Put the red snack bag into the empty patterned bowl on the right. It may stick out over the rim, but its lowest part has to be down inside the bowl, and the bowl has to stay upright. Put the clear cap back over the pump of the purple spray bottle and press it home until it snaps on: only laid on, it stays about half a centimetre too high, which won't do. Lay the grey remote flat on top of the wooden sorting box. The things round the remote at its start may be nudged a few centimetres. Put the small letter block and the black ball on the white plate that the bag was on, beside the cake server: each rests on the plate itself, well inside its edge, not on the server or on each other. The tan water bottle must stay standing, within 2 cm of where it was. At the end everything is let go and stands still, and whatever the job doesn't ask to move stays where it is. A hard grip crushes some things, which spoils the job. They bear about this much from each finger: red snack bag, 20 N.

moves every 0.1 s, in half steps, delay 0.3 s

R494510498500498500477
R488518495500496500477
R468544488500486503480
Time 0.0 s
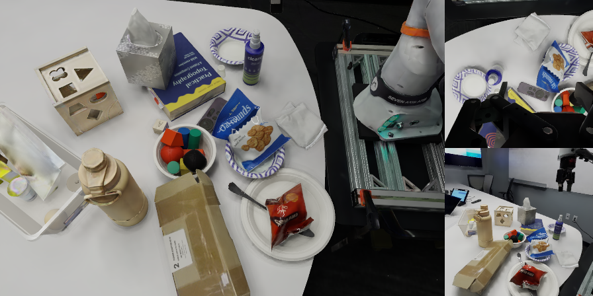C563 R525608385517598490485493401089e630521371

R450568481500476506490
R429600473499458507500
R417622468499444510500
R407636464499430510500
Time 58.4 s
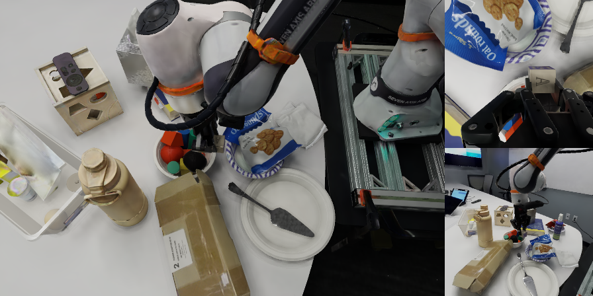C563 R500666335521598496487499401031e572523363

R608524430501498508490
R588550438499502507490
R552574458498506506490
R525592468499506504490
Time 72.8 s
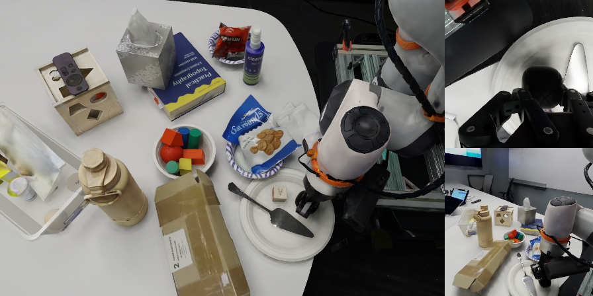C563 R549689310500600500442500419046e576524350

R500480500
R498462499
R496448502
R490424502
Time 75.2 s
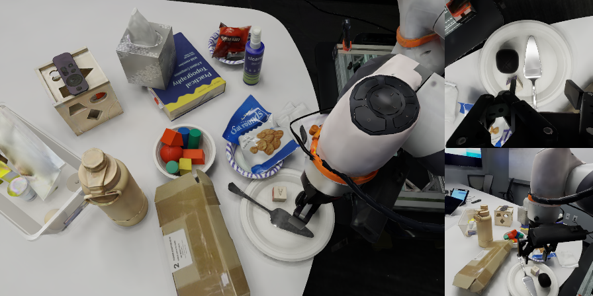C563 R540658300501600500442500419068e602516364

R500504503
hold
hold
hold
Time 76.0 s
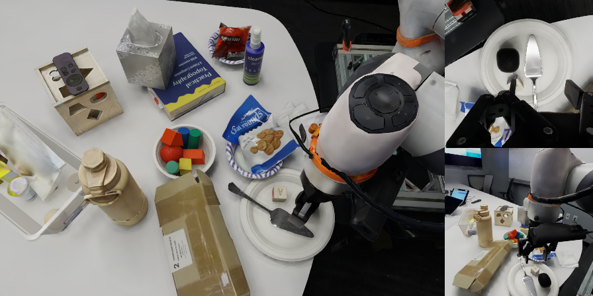C563 R540659300501600500442501419068e602516364

hold
hold
hold
hold
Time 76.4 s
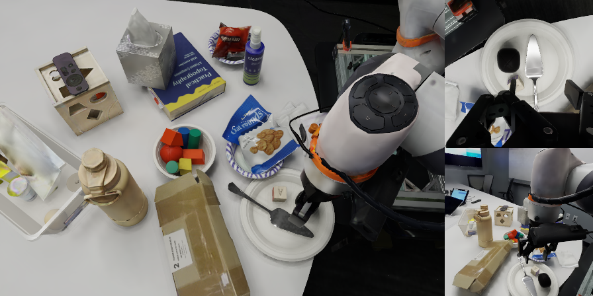C563 R540659300501600500442501419068e602516364

hold
hold
hold
hold
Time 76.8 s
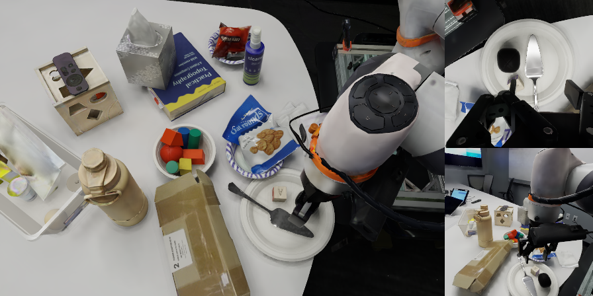C563 R540659300501600500442501419068e602516364

done
